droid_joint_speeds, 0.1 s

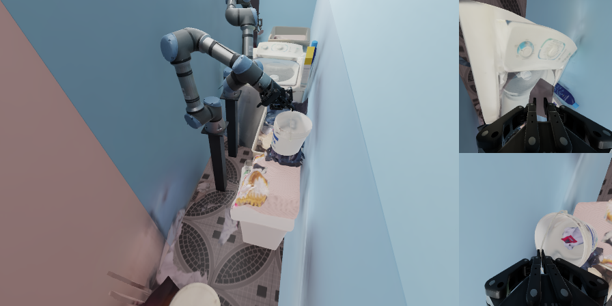R joints -116 -80 -111 -34 116 62, 488 -489 1183, 76 11 -64, -63 -16 -76, 5. L joints 13 -123 -50 -132 60 20, 132 845 1101, 60 -37 -71, 79 17 58, 19. Camera 440 -1329 1738, -20 66 -73, 97 26 -4

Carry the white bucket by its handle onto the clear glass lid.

[0.54, 0.14, -0.09, -0.11, 0.10, -0.12, 1.00, 0.00, 0.00, 0.00, 0.00, 0.00, 0.00, 1.00]
